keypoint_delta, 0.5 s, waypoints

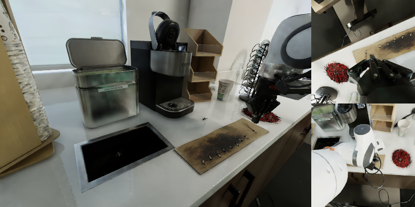R 403 267 460, -1 100 1, -99 -1 -15, 4. Camera 331, 2 42 91, 100 -4 0

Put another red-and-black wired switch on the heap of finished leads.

R621485598497500496506500498
